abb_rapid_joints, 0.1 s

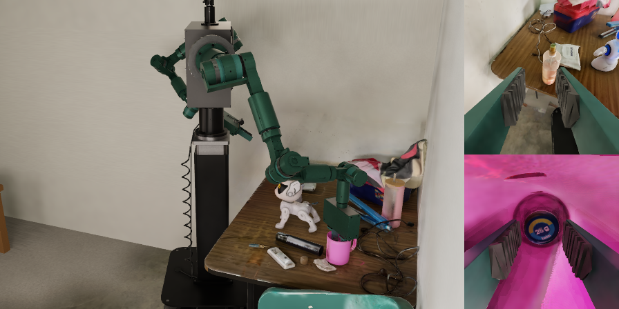R joints -80 54 73 -80 39 81 0, 432 -435 44, 1 0 -100, 37 -93 0, 41. L joints 144 96 -53 -99 108 47 -102, 146 304 214, 82 0 -57, 0 -100 0, 30. Torso joints 30. Base. Camera 57 -1921 936, 0 94 -34, 100 0 0
T_ROB_R: MoveAbsJ [-80.0,53.9,73.4,-79.5,38.5,81.1,0.4], vmax, fine, tool0;
T_ROB_R: g_MoveTo 41.2;
T_ROB_L: MoveAbsJ [144.1,96.5,-53.1,-99.4,107.6,46.8,-102.1], vmax, fine, tool0;
T_ROB_L: g_MoveTo 30.3;
Set_torso [30.0];
Set_base [0.0,0.0,0.0];

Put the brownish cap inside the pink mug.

T_ROB_R: MoveAbsJ [-80.0,52.8,73.8,-82.7,39.2,83.8,1.5], vmax, fine, tool0;
T_ROB_R: g_MoveTo 38.8;
T_ROB_L: g_MoveTo 29.9;
